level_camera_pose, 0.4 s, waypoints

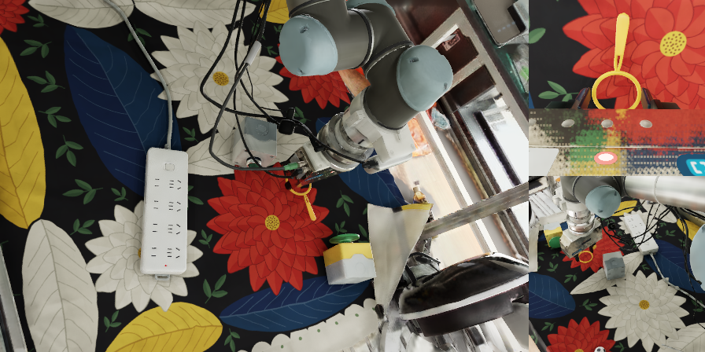R 383 711 370, 0 100 0, -90 1 -44, 58. Camera 760, 36 83 43, 92 -39 0
R596678343500600500410501456058

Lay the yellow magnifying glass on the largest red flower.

R585681323500600500410500457045
